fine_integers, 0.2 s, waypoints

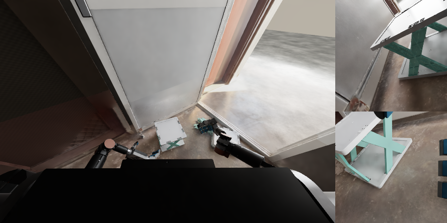R 607 -301 187, -9 89 -44, -24 41 88, 78, tips -100 -51 144, -124 -148 145, -96 -163 142, -69 -180 139. L 452 213 152, 98 -15 -16, -19 -95 -25, 144, tips -104 36 147, -157 204 127, -127 221 126, -94 234 127. Base. Camera 130 -2 958, 66 0 -75, 0 -100 -1
60674,-30120,18717,-3926,25904,16350,7800,-10043,-5136,14385,-12445,-14760,14504,-9584,-16274,14193,-6852,-17952,13930,45215,21277,15185,-22897,4836,-19927,14417,-10428,3555,14700,-15678,20449,12713,-12677,22143,12626,-9440,23420,12707,0,0,0

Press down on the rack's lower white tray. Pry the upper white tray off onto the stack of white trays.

59056,-26494,17335,-4295,25522,19131,7104,-10021,-5361,14282,-11938,-14047,14455,-9106,-15547,14120,-6401,-17208,13845,45984,18615,14672,-22679,5375,-20100,14449,-10448,3546,14702,-15699,20481,12690,-12678,22144,12625,-9467,23466,12680,-12,0,-1
